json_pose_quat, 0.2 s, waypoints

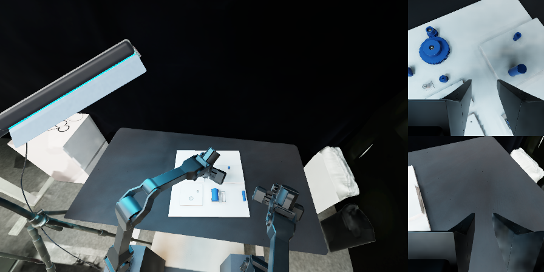R 279 -370 120, 68 -30 -67, -40 -91 0, 22. L 400 -71 85, 47 -23 -85, -40 -92 3, 32. Camera -44 -67 861, 66 4 -75, 7 -100 1
{"right": {"position": [0.279, -0.370, 0.120], "rotation": [0.082, 0.893, -0.189, 0.399], "gripper": 0.022}, "left": {"position": [0.400, -0.071, 0.085], "rotation": [0.067, 0.943, -0.193, 0.262], "gripper": 0.032}}

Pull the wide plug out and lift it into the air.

{"left": {"position": [0.400, -0.055, 0.083], "rotation": [0.057, 0.952, -0.153, 0.259]}}
